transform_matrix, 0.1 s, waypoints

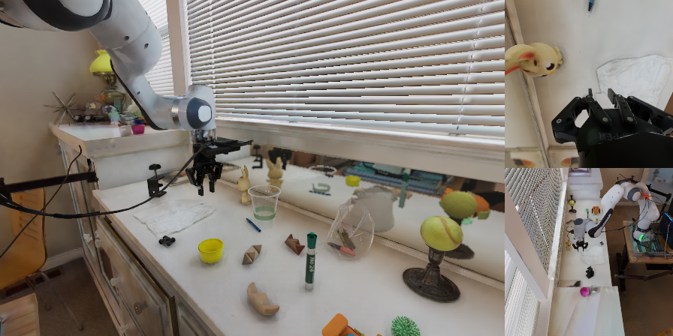R 611 278 59, 0 1 -100, -100 -7 0, 42. Camera 200 -439 366, 63 73 -27, 75 -66 -2
matrix: 0.072 -0.997 -0.003 0.611 -0.997 -0.072 0.008 0.278 -0.009 0.003 -1.000 0.059; gripper: 0.042

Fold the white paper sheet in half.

matrix: 0.047 -0.999 -0.001 0.609 -0.999 -0.047 -0.005 0.273 0.005 0.002 -1.000 0.034
